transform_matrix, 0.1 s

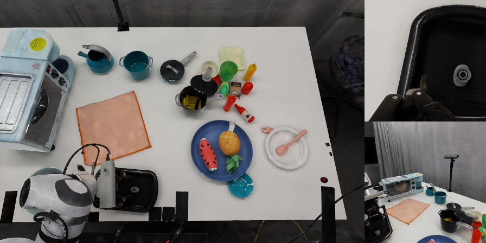R 368 38 48, 6 -53 -84, -100 -8 -2, 67. Camera 345 -165 882, 32 0 -95, 0 -100 0
matrix: 0.055 -0.997 0.058 0.368 -0.842 -0.077 -0.534 0.038 0.536 -0.019 -0.844 0.048; gripper: 0.067

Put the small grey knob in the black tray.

matrix: 0.073 -0.997 0.027 0.360 -0.909 -0.078 -0.409 0.046 0.410 0.005 -0.912 0.134; gripper: 0.088
